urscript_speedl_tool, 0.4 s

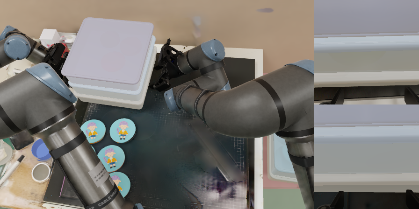R -96 959 677, -72 67 15, 20 -1 98, 87. L -389 958 684, 66 74 -14, -22 0 -98, 87. Camera 987, -7 86 50, 100 8 0

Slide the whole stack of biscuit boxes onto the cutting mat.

speedl(in_tool([0.005, 0.013, 0.012, 0.00, 0.00, 0.00]), a=5) # right
rq_move(0) # right
speedl(in_tool([0.005, -0.017, 0.011, 0.00, 0.00, 0.00]), a=5) # left
rq_move(2) # left
